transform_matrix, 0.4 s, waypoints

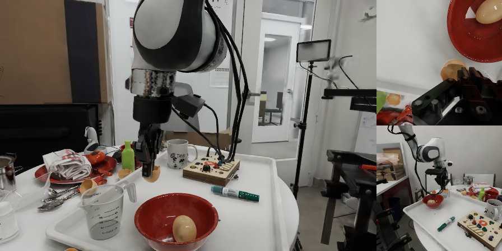R 597 123 124, 9 0 -100, -23 97 -2, 5. Camera 344 485 306, 39 -90 -18, -92 -40 2
matrix: -0.968 -0.234 0.092 0.597 -0.235 0.972 -0.002 0.123 -0.089 -0.023 -0.996 0.124; gripper: 0.005

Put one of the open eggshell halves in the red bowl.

matrix: -0.967 -0.241 0.085 0.539 -0.241 0.970 0.008 0.142 -0.084 -0.013 -0.996 0.119; gripper: 0.000
